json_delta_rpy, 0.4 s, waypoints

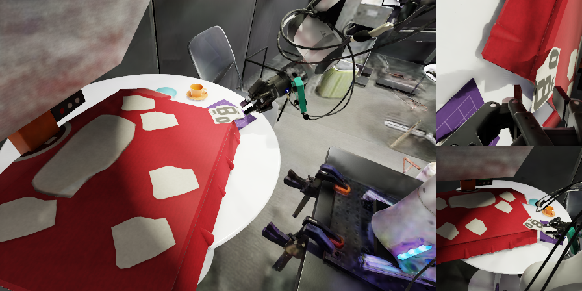R 514 -171 115, 53 66 -53, 31 43 85, 37. Camera 327 446 526, 29 -67 -69, -87 -48 10

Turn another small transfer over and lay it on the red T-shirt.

{"arm": {"position": {"x": 24.0, "y": 27.8, "z": -7.2}, "rotation": {"roll": 2.4, "pitch": 0.3, "yaw": -3.6}}}
